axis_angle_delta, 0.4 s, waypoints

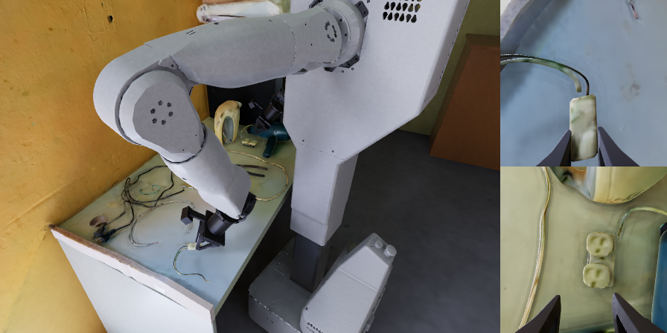R 406 -128 107, 54 20 -82, 33 -94 -1, 39. L 147 488 63, 46 37 -80, 67 -74 4, 19. Camera -353 864 770, 52 -64 -57, -78 -63 0

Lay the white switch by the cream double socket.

right position: -1.6 1.0 1.3; rotation: 0.13 -0.41 0.90 5.5; gripper: 3.9
left position: 2.7 -5.8 2.2; rotation: -0.20 -0.06 -0.98 30.4; gripper: 0.0
